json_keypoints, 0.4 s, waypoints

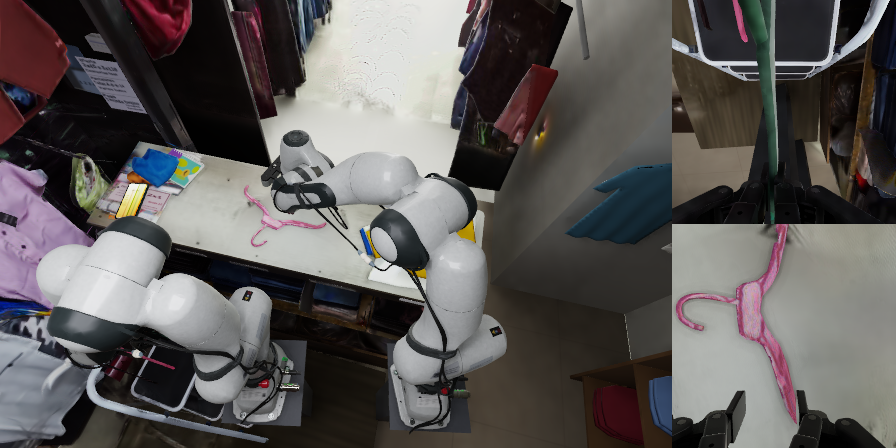R 499 174 129, 4 12 -99, 88 -48 -3, 46. L 74 561 16, -6 -31 -95, 96 -27 3, 7. Camera -171 -3 1184, 50 3 -87, 3 -100 -1
{"right": {"points": [494.4, 158.9, 247.9, 469.7, 189.2, 129.8, 527.7, 157.9, 128.0]}, "left": {"points": [80.5, 598.4, 129.8, 86.8, 557.4, 16.4, 60.9, 564.8, 15.5]}}

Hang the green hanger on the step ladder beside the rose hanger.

{"right": {"points": [507.2, 180.6, 228.9, 477.5, 195.6, 108.9, 541.3, 176.9, 109.2]}, "left": {"points": [80.7, 616.3, 59.2, 79.8, 576.0, -54.2, 60.5, 581.5, -54.3]}}
